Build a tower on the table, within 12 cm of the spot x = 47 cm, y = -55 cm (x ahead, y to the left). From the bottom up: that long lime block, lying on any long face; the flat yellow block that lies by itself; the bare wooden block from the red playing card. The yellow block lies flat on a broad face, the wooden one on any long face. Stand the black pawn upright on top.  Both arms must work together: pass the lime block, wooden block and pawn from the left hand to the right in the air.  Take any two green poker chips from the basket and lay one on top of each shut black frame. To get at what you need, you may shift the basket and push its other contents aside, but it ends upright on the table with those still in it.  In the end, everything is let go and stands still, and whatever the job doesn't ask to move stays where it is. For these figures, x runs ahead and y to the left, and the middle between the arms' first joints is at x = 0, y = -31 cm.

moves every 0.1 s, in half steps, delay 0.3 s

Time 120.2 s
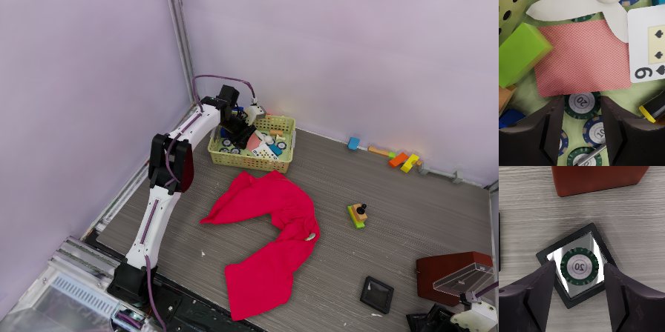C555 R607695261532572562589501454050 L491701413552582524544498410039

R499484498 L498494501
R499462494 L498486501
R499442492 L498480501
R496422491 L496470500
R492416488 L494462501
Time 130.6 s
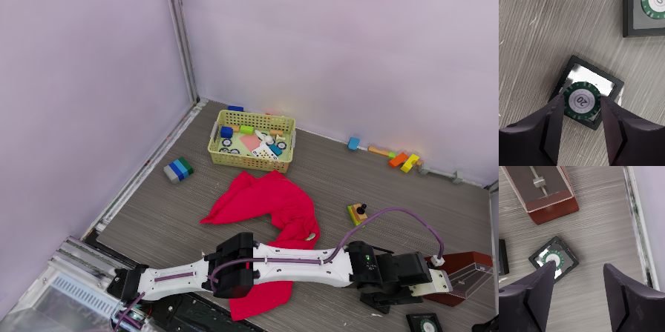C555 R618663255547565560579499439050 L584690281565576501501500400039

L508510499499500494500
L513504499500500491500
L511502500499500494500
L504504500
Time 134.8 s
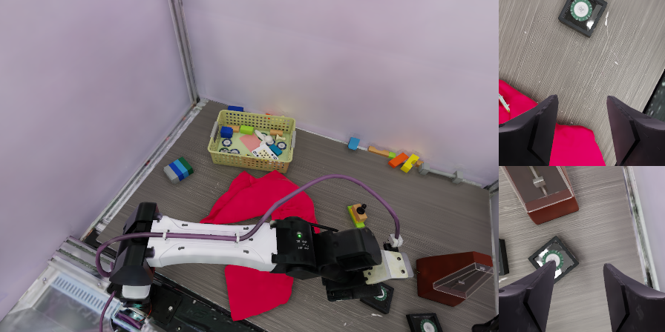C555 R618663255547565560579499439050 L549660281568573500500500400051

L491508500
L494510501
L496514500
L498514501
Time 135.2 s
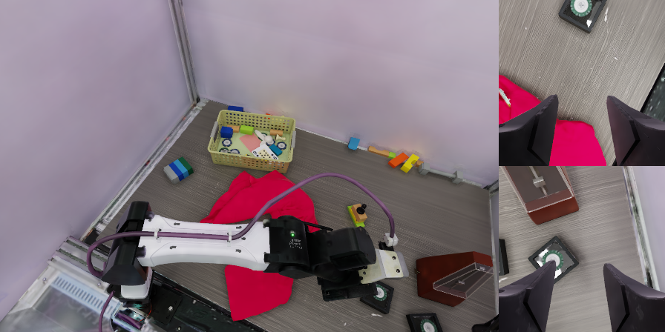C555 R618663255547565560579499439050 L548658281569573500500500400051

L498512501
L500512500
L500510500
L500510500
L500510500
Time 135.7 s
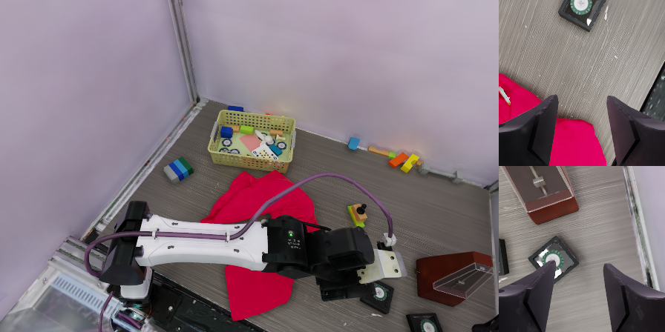C555 R618663255547565560579499439050 L547659281568573500500500400051

L500510500
L500510500
L500510500
L500510500
L500508500
L500508500
L500508500
L500508500
L500508500
L500508500
L500504500
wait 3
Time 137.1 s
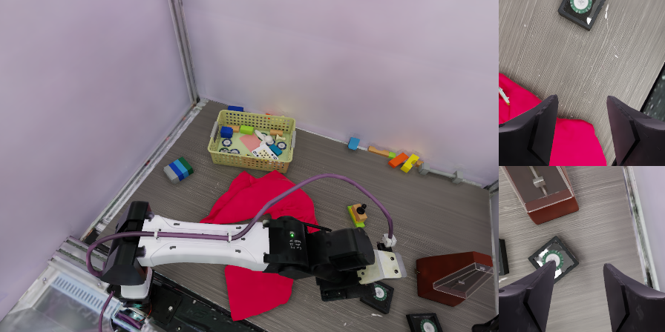C555 R618663255547565560579499439050 L547660281568574500500500400051

hold
hold
hold
hold
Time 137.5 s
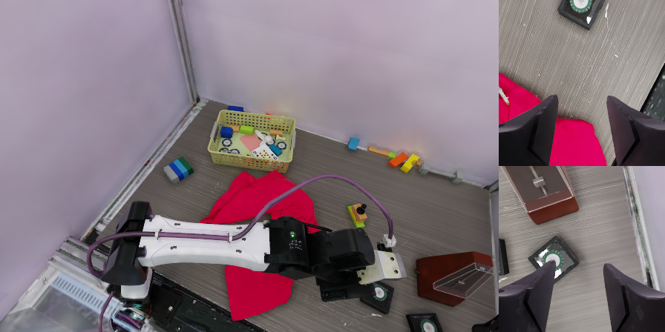C555 R618663255547565560579499439050 L547660281567574500500500400051

hold
hold
hold
hold
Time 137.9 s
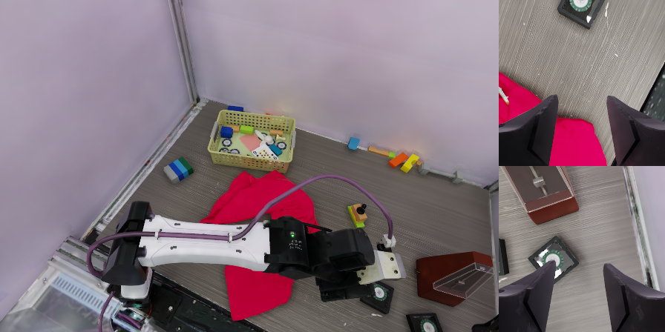C555 R618663255547565560579499439050 L547660280567574500500500400051

hold
hold
hold
hold
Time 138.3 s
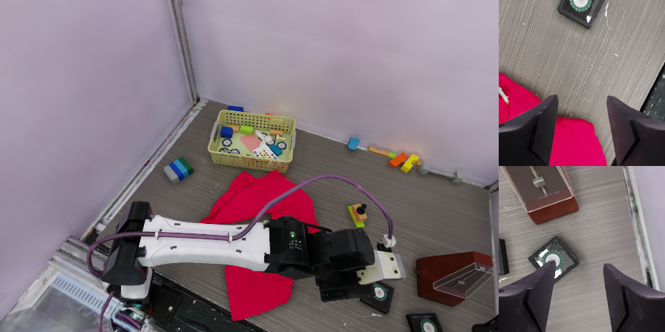C555 R618663255547565560579499439050 L547660280567574500500500400051

done
